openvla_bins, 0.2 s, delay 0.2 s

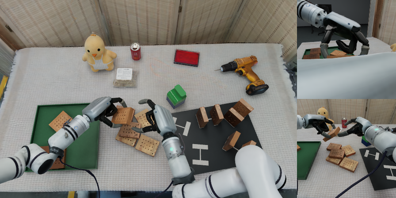R -37 64 757, -97 -15 20, 22 -89 39, 91, tips -23 73 143, -26 152 150, -37 81 95, -41 87 70, -53 92 57. L -101 65 781, 85 37 37, 21 -89 40, 64, tips 0 83 134, 14 139 149, 23 82 97, 37 84 82, 59 86 88. Camera 902, -2 -41 -91

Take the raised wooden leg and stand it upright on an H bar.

125 128 129 128 128 128 238 128 128 128 128 128 128 128 128 128 128 128 128 128 128 128 129 128 128 128 128 128 48 128 128 128 128 128 128 128 128 128 128 128 128 128 128 128
